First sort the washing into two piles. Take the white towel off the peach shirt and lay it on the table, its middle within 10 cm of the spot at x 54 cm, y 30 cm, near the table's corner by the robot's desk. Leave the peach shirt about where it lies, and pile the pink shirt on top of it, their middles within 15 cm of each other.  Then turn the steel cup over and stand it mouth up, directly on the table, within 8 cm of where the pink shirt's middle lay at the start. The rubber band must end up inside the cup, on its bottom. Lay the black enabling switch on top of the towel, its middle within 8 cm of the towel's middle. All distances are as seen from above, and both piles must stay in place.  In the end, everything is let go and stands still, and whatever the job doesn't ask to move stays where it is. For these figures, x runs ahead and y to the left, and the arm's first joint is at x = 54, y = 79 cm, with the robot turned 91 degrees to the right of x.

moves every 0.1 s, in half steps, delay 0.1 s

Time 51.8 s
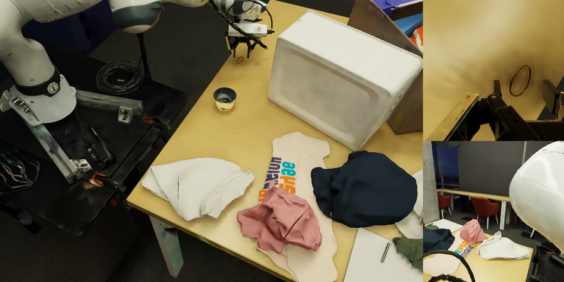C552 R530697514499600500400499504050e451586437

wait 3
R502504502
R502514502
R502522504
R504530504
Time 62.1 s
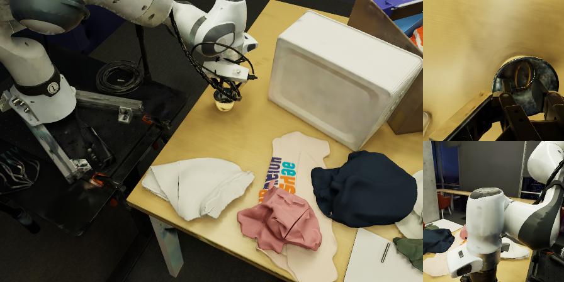C552 R514683448501600501404501527030e427556392

R433400408498560502514
R412426383498584504510
R396448368498600506518
R394456364498608506509
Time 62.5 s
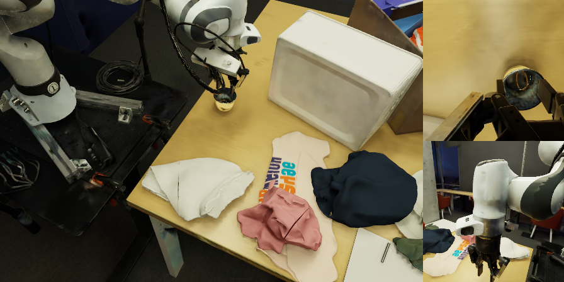C552 R509670433500600501419499559044e415545391

R388466366498610510514
R386470368498612514506
R382480370499610520508
R378490374501610526500
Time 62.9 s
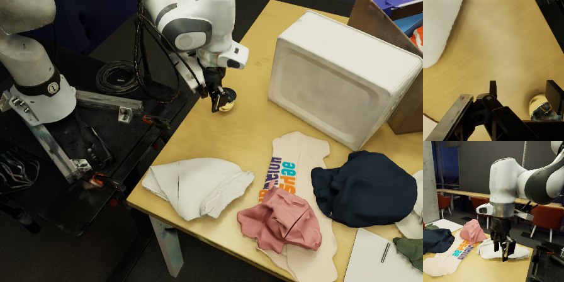C552 R497667414494600503456495590060e404537391

R372500378503608534500
R370510382507606540500
R359516393511604544500
R353520407513602544500
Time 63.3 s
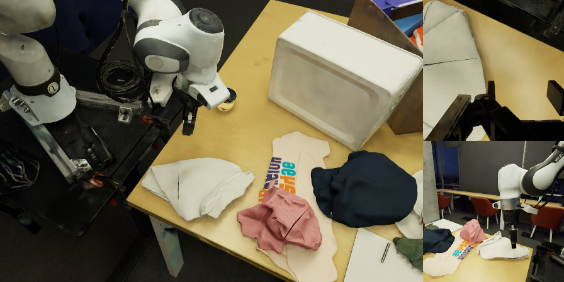C552 R478668392479597513517490598062e395533391

R342520437513592542500
R331520462513582538500
R324518504511564532500
R313518532507552528500
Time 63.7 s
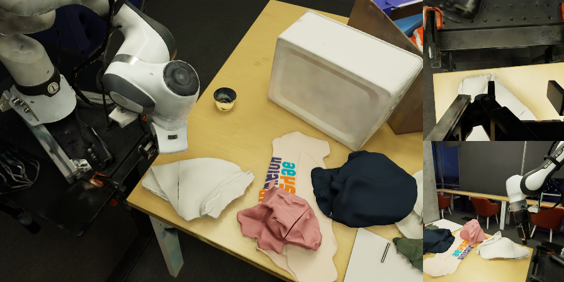C552 R455673382470590532558491581062e390532389

R310514558503538524500
R308514570499528520500
R318512570495520516500
R324514566494516512500
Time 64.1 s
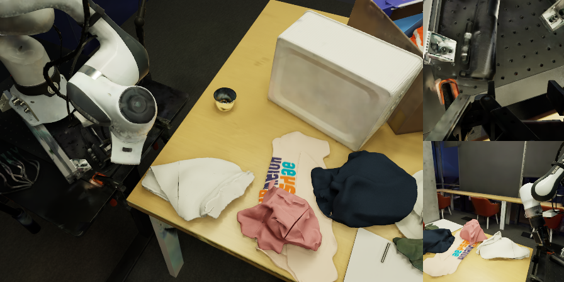C552 R433676389466584541570494571062e386529394

R354510551492510508500
R383508538492508504500
R423502521494504502500
R454500510494504498500
